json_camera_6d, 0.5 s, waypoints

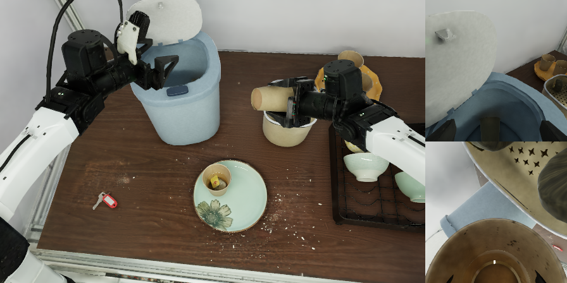R 144 -103 790, -73 -21 65, -2 96 29, 65. L -115 -198 726, 64 -52 56, 76 55 -35, 81. Camera 862, -7 -46 -89
{"right": {"position": [0.144, -0.103, 0.790], "rotation": [0.687, -0.201, 0.699, -0.018, 0.956, 0.293], "gripper": 0.065}, "left": {"position": [-0.115, -0.198, 0.726], "rotation": [0.126, -0.649, -0.750, 0.757, 0.552, -0.350], "gripper": 0.081}}

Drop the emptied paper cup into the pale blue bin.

{"right": {"position": [0.095, -0.141, 0.685], "rotation": [0.418, -0.831, 0.366, 0.276, 0.501, 0.820], "gripper": 0.062}, "left": {"position": [-0.053, -0.138, 0.668], "rotation": [0.057, -0.588, -0.807, 0.775, 0.536, -0.335], "gripper": 0.081}}
